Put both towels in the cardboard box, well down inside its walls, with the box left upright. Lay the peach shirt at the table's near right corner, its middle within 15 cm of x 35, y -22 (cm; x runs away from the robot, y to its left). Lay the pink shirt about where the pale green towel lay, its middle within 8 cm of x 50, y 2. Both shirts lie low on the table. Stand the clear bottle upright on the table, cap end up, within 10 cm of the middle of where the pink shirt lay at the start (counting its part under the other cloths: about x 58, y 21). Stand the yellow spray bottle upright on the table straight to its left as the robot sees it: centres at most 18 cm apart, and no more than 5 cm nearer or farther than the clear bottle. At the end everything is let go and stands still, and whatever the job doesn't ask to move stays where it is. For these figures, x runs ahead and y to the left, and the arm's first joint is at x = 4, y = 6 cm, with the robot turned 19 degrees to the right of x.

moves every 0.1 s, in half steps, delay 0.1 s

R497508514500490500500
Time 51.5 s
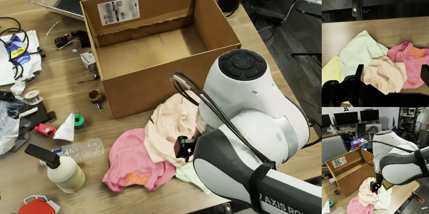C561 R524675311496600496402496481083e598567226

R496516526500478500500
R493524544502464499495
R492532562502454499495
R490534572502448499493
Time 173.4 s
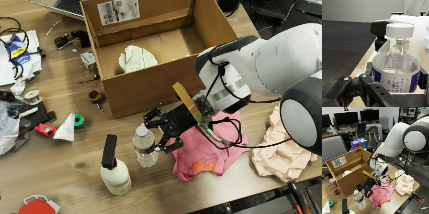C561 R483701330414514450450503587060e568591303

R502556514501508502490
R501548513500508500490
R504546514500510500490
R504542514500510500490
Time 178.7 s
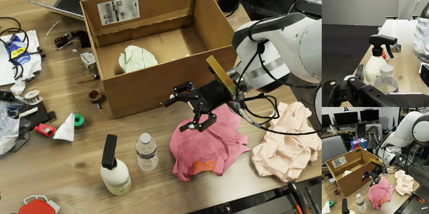C561 R504685342412513454454504589083e578583299

R494502502
R494502502
R497502503
R498502505
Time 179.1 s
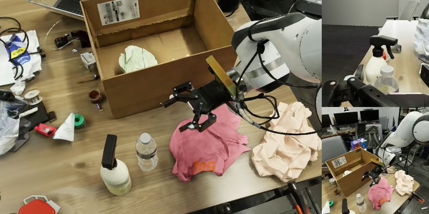C561 R503685342412513453454504588083e578583299

R500504504
R500504504
R501506502
R500504500
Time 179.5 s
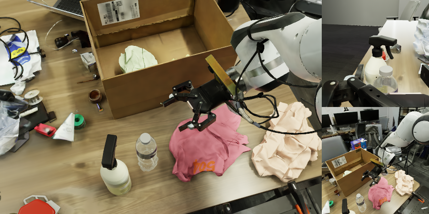C561 R503685342412513453453503588083e578584299

hold
hold
hold
hold
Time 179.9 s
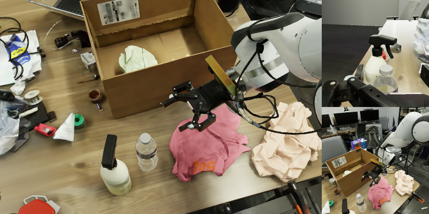C561 R503685342412513453453503588083e578584299

hold
hold
hold
hold
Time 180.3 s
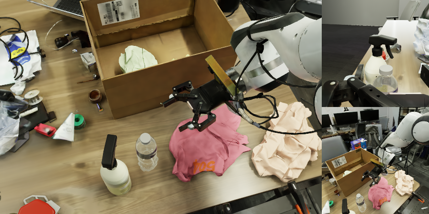C561 R503685342412513453453503588083e578584299

hold
hold
hold
hold
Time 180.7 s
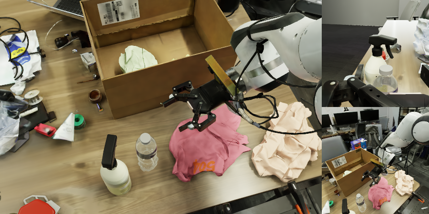C561 R503685342412513453453503588083e578584299

hold
hold
hold
hold
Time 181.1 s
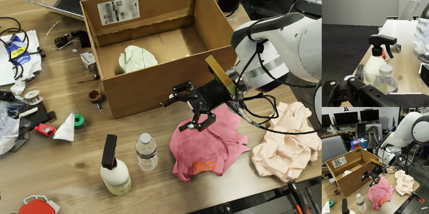C561 R503685342412513453453503588083e578584299

done
